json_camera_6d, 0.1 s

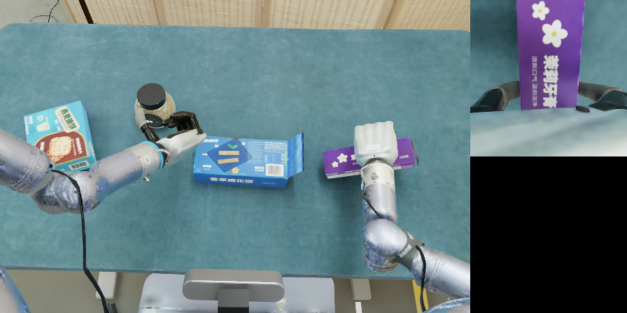R 299 3 898, 24 36 90, -5 -92 38, 53, tips 4 93 118, -9 139 136, -17 81 89, -32 82 77, -48 77 69. L -149 -80 831, -53 -52 67, 73 12 67, 90, tips 15 74 134, 26 154 141, 39 79 103, 47 79 80, 66 76 77. Camera 872, 0 -46 -89
{"right": {"position": [0.299, 0.003, 0.898], "rotation": [-0.970, 0.137, 0.201, -0.050, -0.922, 0.384], "gripper": 0.053, "thumb": [0.004, 0.093, 0.118], "index": [-0.009, 0.139, 0.136], "middle": [-0.017, 0.081, 0.089], "ring": [-0.032, 0.082, 0.077], "little": [-0.048, 0.077, 0.069]}, "left": {"position": [-0.149, -0.080, 0.831], "rotation": [0.428, -0.845, -0.321, 0.734, 0.118, 0.668], "gripper": 0.090, "thumb": [0.015, 0.074, 0.134], "index": [0.026, 0.154, 0.141], "middle": [0.039, 0.079, 0.103], "ring": [0.047, 0.079, 0.080], "little": [0.066, 0.076, 0.077]}}

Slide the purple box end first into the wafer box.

{"right": {"position": [0.285, 0.007, 0.910], "rotation": [-0.995, 0.039, 0.095, 0.003, -0.912, 0.411], "gripper": 0.029, "thumb": [0.004, 0.093, 0.119], "index": [-0.009, 0.139, 0.136], "middle": [-0.017, 0.081, 0.089], "ring": [-0.032, 0.082, 0.077], "little": [-0.048, 0.077, 0.069]}, "left": {"position": [-0.149, -0.079, 0.832], "rotation": [0.429, -0.845, -0.321, 0.734, 0.119, 0.668], "gripper": 0.088, "thumb": [0.015, 0.074, 0.134], "index": [0.026, 0.155, 0.141], "middle": [0.039, 0.079, 0.103], "ring": [0.047, 0.079, 0.080], "little": [0.066, 0.076, 0.077]}}
